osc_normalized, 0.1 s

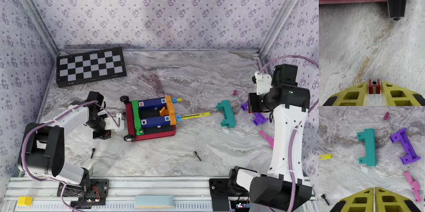R 246 -345 253, 45 2 -89, 4 -100 0, 0. L 229 223 27, 2 -25 -97, -99 -15 2, 11. Camera -170 -2 953, 50 0 -86, 0 -100 0

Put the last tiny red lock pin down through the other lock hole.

[0.050, -0.001, -0.068, -0.009, 0.014, 0.174, 1.00, 0.011, -0.040, 0.131, -0.002, -0.012, 0.000, 1.00]
